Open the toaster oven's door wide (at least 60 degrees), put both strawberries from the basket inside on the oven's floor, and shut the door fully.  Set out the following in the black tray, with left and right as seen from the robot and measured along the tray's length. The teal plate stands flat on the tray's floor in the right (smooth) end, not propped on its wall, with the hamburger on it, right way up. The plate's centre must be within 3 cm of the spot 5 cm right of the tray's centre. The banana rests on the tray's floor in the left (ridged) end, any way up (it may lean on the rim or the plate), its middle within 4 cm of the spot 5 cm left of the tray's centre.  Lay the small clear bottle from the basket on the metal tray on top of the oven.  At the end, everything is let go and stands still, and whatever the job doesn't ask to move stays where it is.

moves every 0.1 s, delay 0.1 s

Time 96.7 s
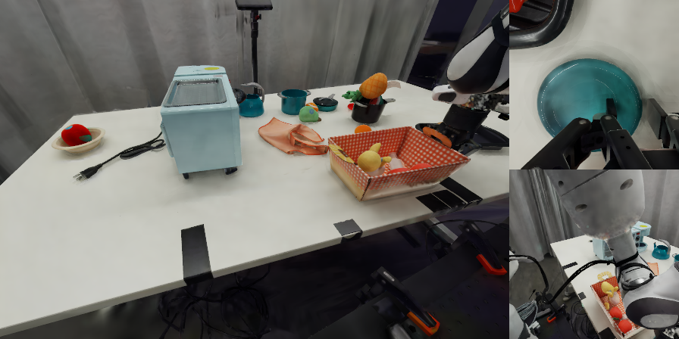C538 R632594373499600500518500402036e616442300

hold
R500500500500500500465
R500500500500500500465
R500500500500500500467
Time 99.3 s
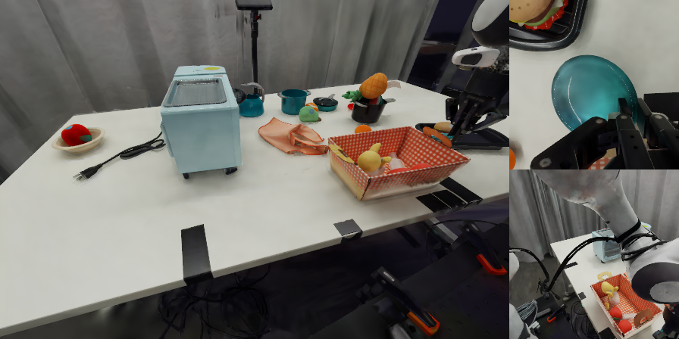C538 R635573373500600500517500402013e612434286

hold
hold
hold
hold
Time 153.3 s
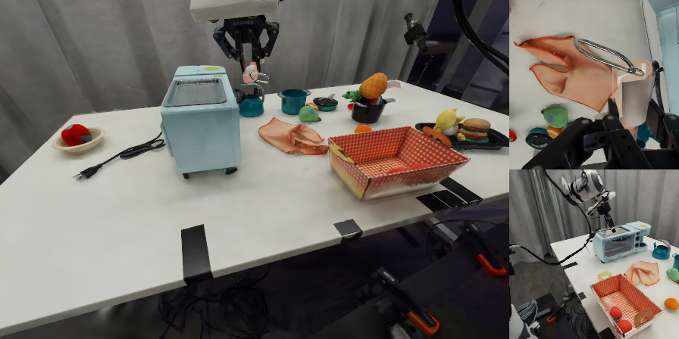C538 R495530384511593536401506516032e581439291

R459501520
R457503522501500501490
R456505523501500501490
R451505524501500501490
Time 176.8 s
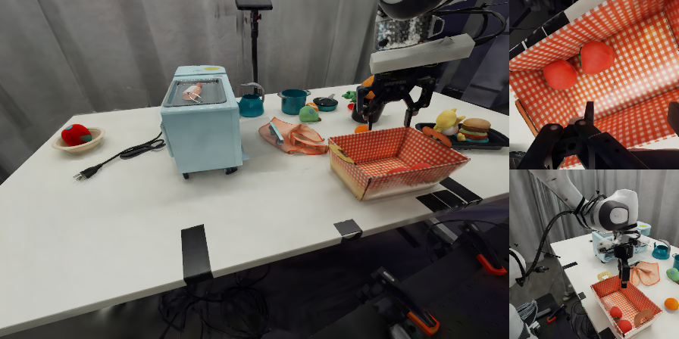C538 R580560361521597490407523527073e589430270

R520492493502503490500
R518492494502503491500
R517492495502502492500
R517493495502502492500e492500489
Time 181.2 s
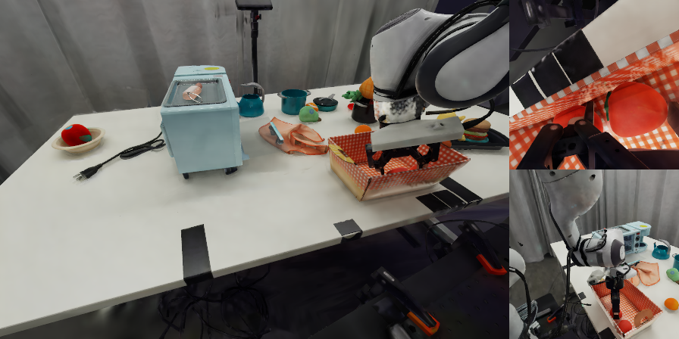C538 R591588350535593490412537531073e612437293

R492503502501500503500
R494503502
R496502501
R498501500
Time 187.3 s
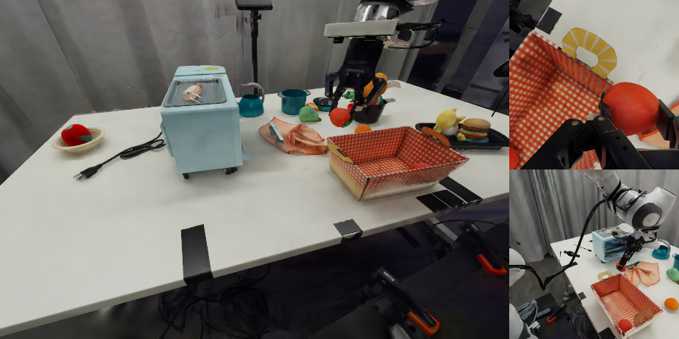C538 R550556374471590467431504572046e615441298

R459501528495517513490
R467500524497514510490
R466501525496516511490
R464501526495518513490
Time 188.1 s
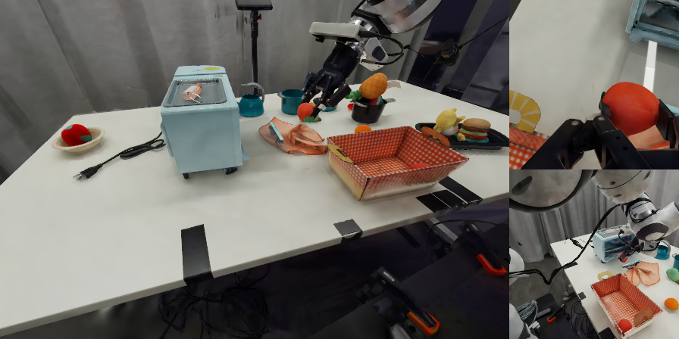C538 R531557385438574472456498590046e622452310

R457500526494518514490
R453500526495515511490
R456499524496512508490
R452500519497511507490
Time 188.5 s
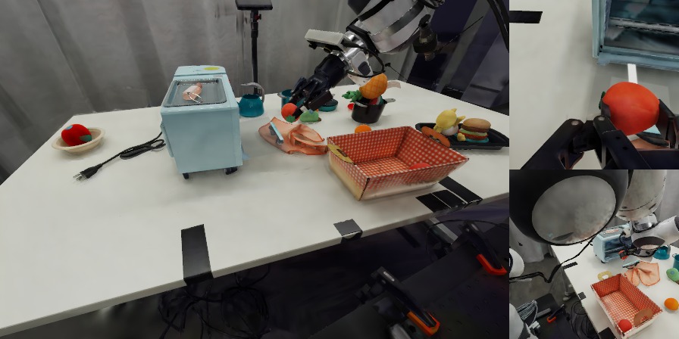C538 R520559390426563478470498595046e624459317

R450503515497510506490e484519519
R448505511497510506490e482519519
R461504510498508504490
R463509507499507502490
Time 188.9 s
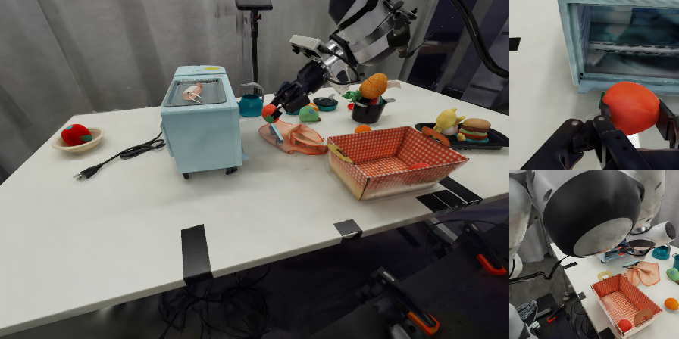C538 R506561391420557481476499597046e621464322

R463512505499506501490
R463513504499506501490
R458516502499505500490
R456517502499505500490
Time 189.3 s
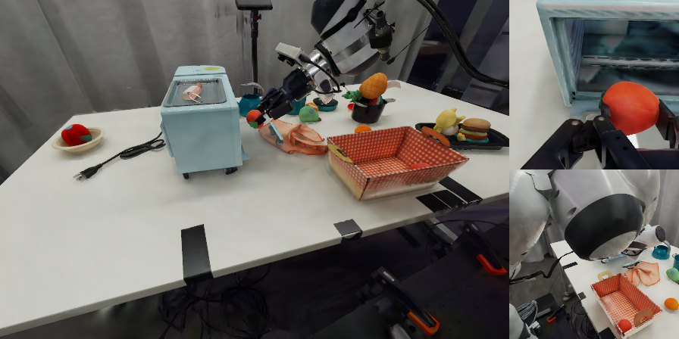C538 R495565390419556482478499598046e616469326

R460516503499504499490
R462515504500504499490
R466514505500504499490
R470512506500504499490
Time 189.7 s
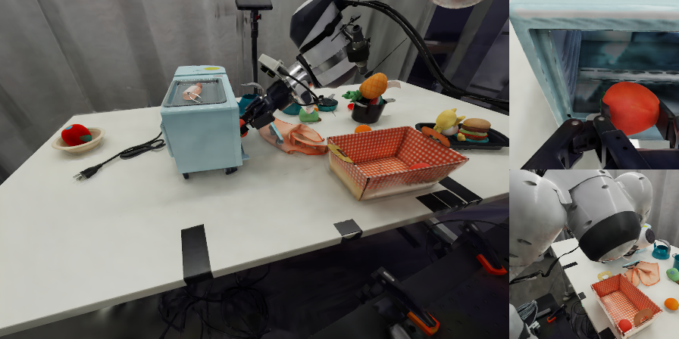C538 R484570388419555482478500598046e610474329

R475510507500504499490
R482506508500504499490
R486506509500504499490
R489505509500504499490
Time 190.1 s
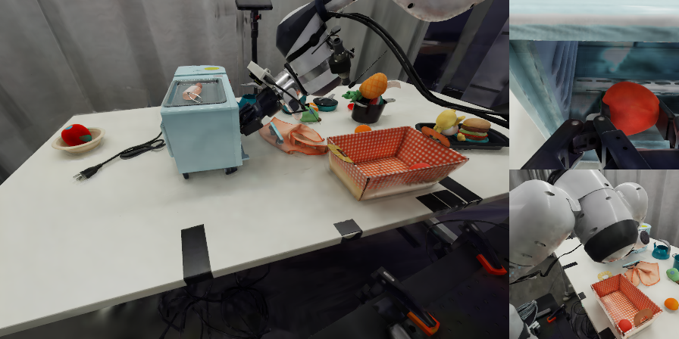C538 R478573387418555482478500598046e605478331

R490505509500504498490
R490505508501504498490
R489505508501504498490
R489505507501503498490
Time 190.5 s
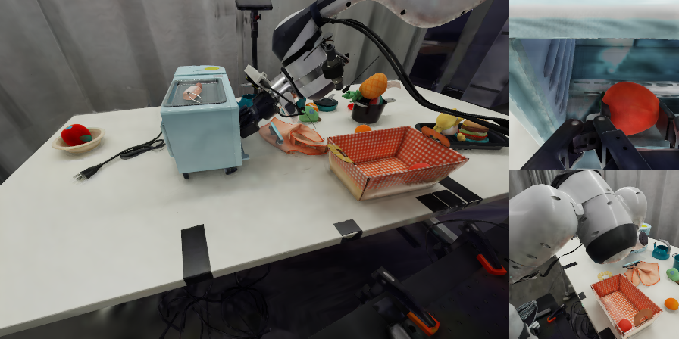C538 R476575387418555482479500598046e604479332

R490505507501503498490
R492503508501503498490
R495501509501503498490
R497500509501503498490
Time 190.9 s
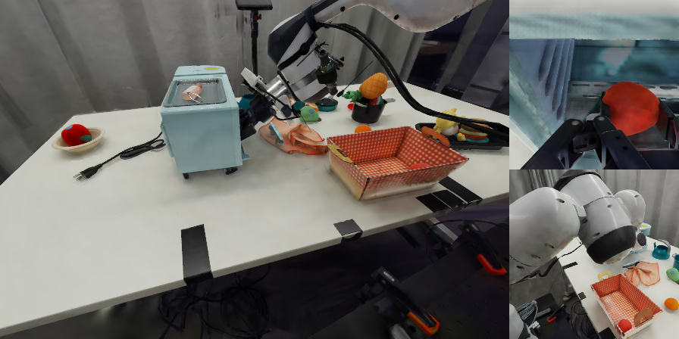C538 R474577386418555482479500598046e602481333

R498499509501503498490
R498499508501503498490
R498499508501503498490
R498499506501503498490
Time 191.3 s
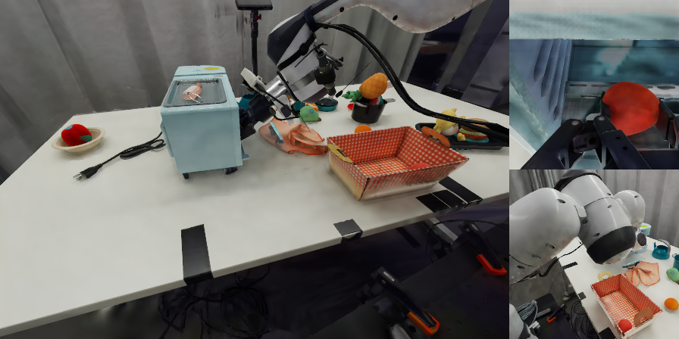C538 R473577387418555483480500598046e602481333

R498500504
hold
hold
hold
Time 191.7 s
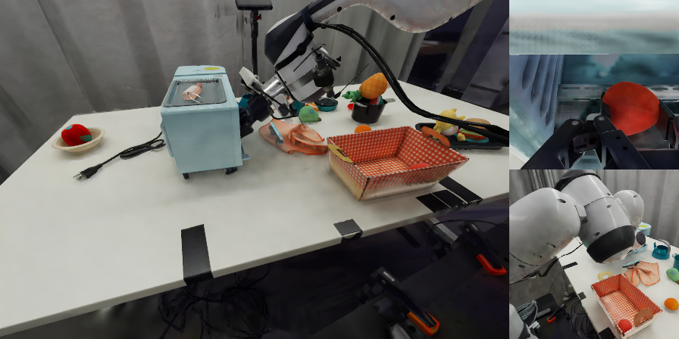C538 R473577388419556485482500598046e601481333

R502500500
R502499500
R502499499
R501499499
R501499499
R501499499
R501499499
R502499499500500500519
R502498499500500500519
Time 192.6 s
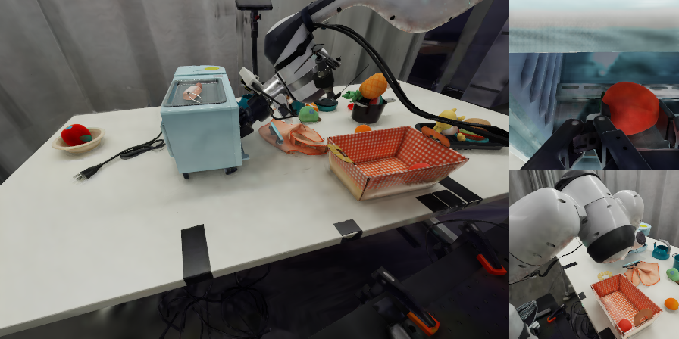C538 R473577389419556485482500598046e601481333

R503498499500500500519
R503498499500500500512
R521487502
R538475505
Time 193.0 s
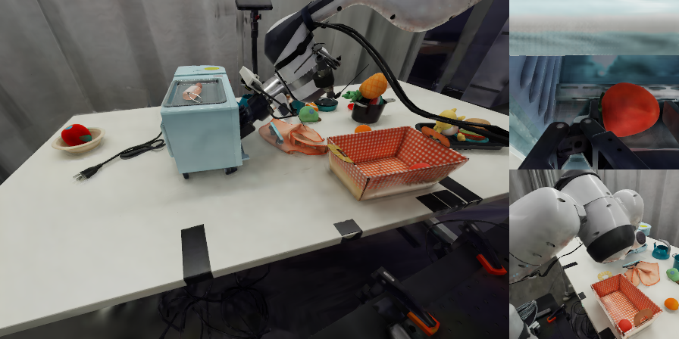C538 R473576389419557486482499598065e603479332

R550470503499499500500
R554467498498497500500
R553469492498496499500
R536478488499496499500
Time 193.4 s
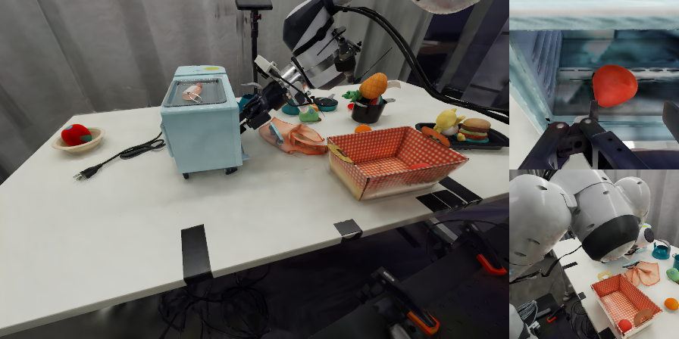C538 R488569394419557486483499599065e609473329

R534485482500493495500
R534489477501490492500
R539491476501488489500
R547492476501487487500
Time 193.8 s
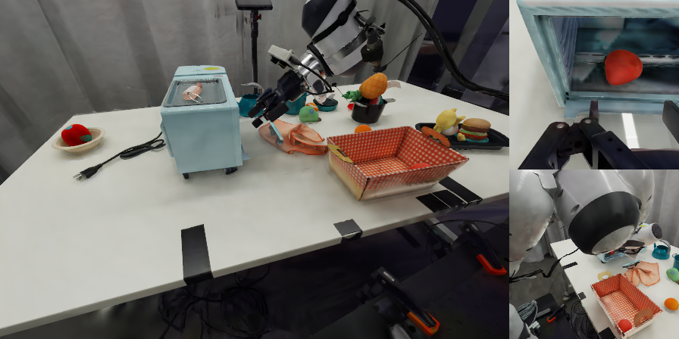C538 R498565391424562482476500597065e614466324

R551493476501487486500
R553493476502487486500
R539495480501490490500
R538496479501490490500e494474478
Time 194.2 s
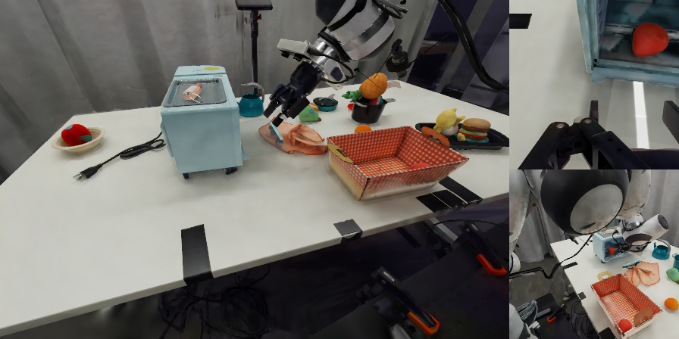C538 R511563387435572475466501594065e614458318

R540497477501489489500e493474477
R545497476501487488500
R534496480502489491500
R535495480502489491500
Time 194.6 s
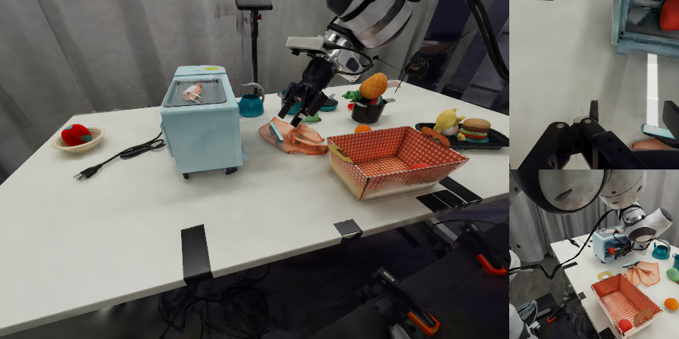C538 R523563383446579471459505591065e613451313

R539496478502488490500
R545496476502486489500
R535497480501488493500
R537496480501488492500
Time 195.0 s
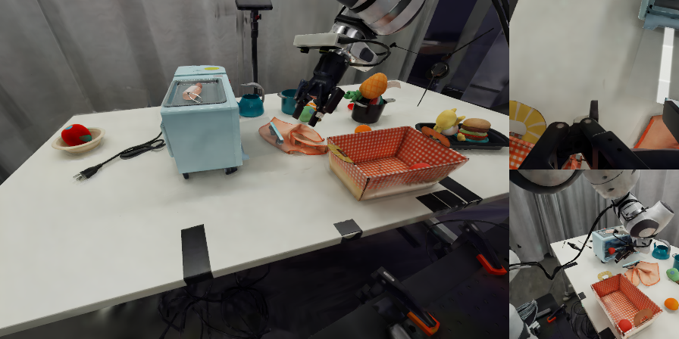C538 R533562379458585468452509587065e611447308

R539497478501487492500
R545497476501485490500
R534497480501488493500
R535496480501488492500
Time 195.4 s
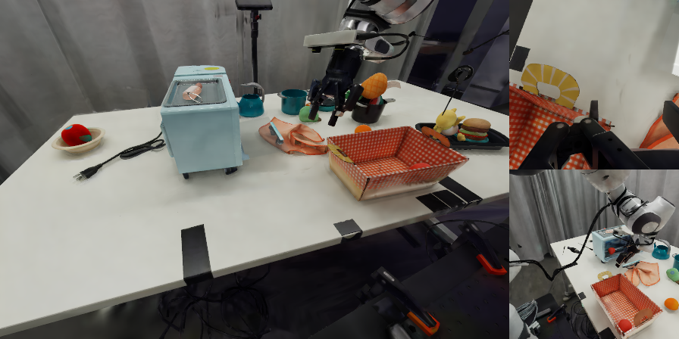C538 R545561375470589466446513583065e610443303

R538496478501487492500
R544496476501485490500
R534497480500487493500
R535497479500487493500
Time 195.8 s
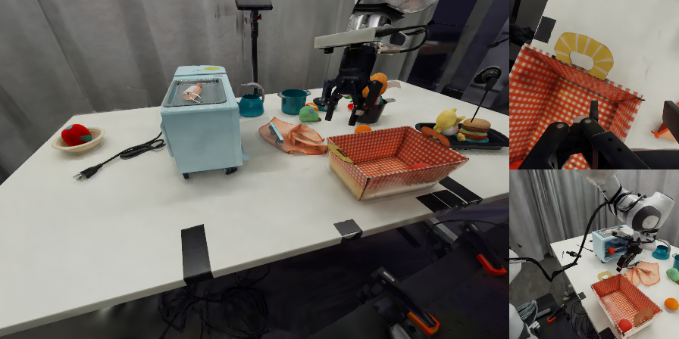C538 R556560371482592466440518578065e608439297

R538497478500486492500
R544497476500485490500
R533497480500488493500
R535497480500487493500
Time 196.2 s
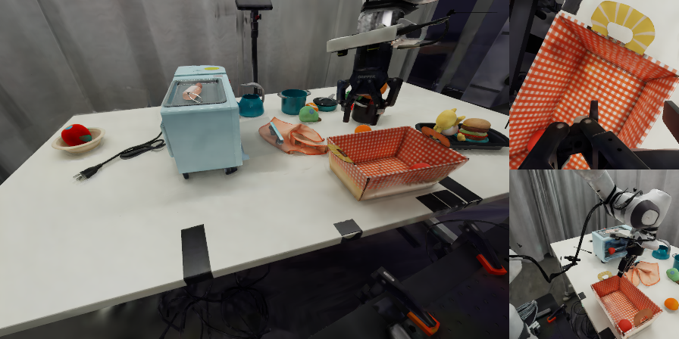C538 R566559368495594466436523573065e606436292

R538497479500486492500
R544497477499484490500
R533498480499487493500
R534497479499487493500
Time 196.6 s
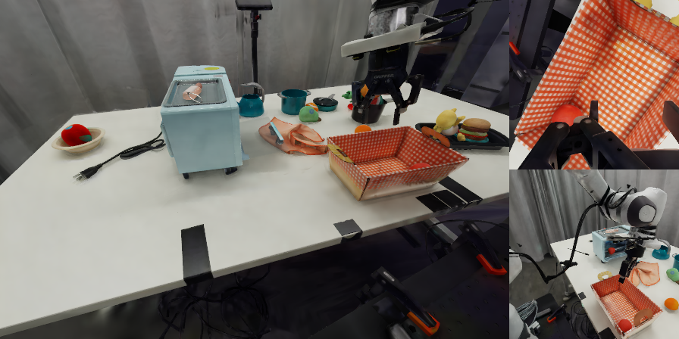C538 R577558364508594468432529567065e603433286

R537497478499486492500
R542498478499485490500
R534499481498487493500
R529499482498488494500
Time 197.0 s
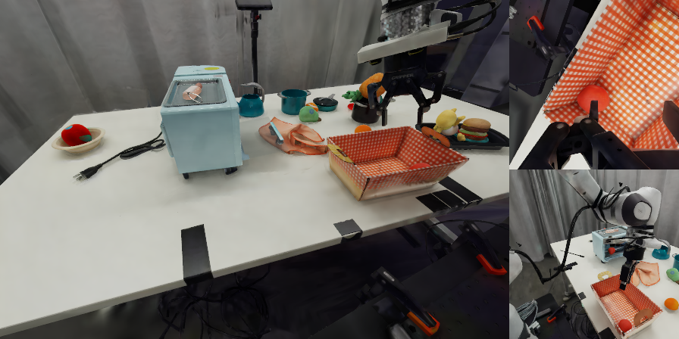C538 R588557360521593470430535562065e600431281

R525500484498489495500
R523500486498489496500
R520501488498490497500
R516502490499491498500
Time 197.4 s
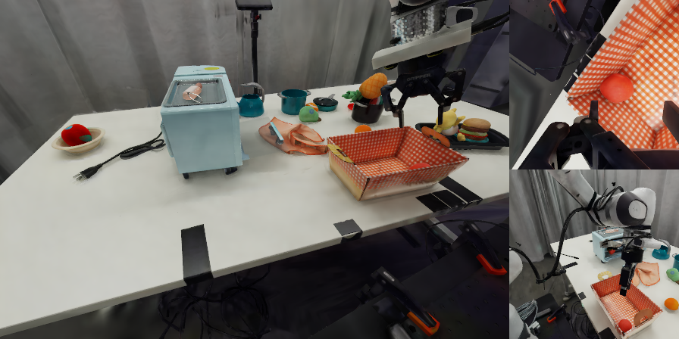C538 R595556357529591471429540558065e597430276

R513503492499491499500
R511504493499492499500
R510504493498492499500
R510505494498492500500
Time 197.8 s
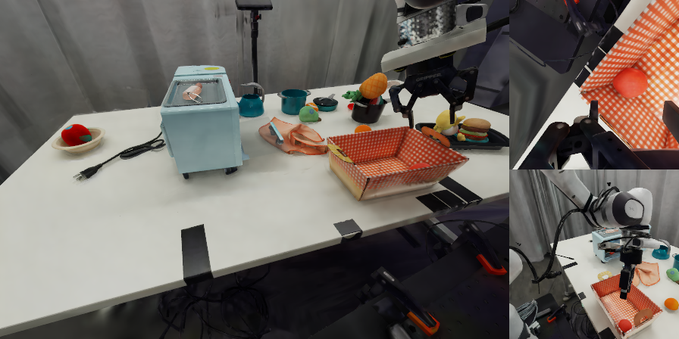C538 R599555355533590473429543556065e595430273

R509505494498492500500
R507505496498493501500
R504505496498494502500
R501506497498494502500
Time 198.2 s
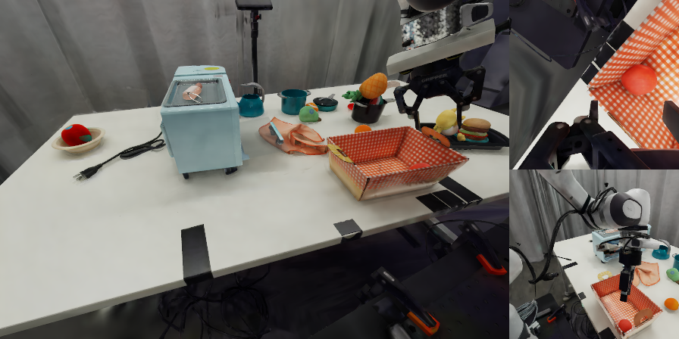C538 R601555354536590474429544555065e595430272

R500506498498494503500
R499506498497494503500
R499506498497494503500
R499506498498495502500
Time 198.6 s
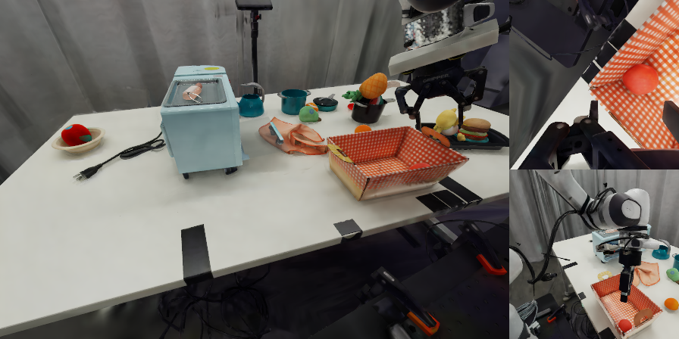C538 R602555354536590474428544553065e594429271

R498505499498497502500
R497503499
R497502500
R497501501
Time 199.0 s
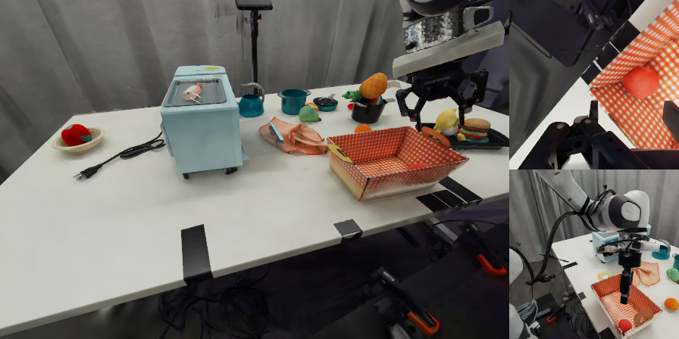C538 R602556354536590474425544550065e594430271

R497501501
R498501501
R498501501
R498500501
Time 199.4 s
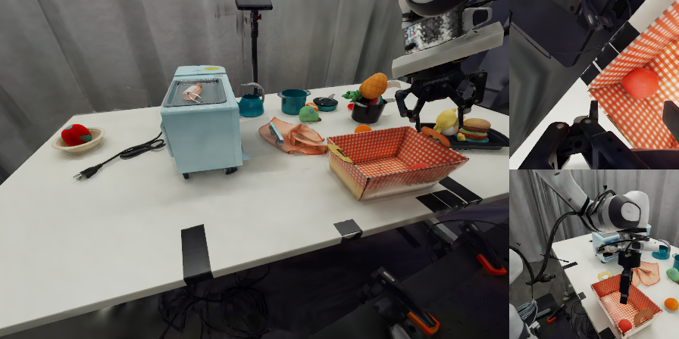C538 R602556353536590474425544550065e594430272

R498499502
R498499502
R499499501
hold
